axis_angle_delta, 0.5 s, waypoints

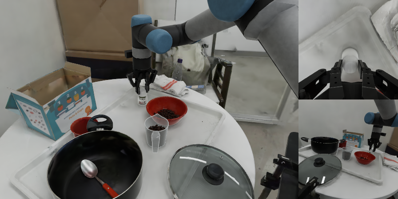R 762 -245 74, 0 0 -100, -51 -86 0, 31. Camera 288 400 544, 47 -69 -55, -83 -56 0

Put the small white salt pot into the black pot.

position: 0.0 0.0 2.9; gripper: 0.0
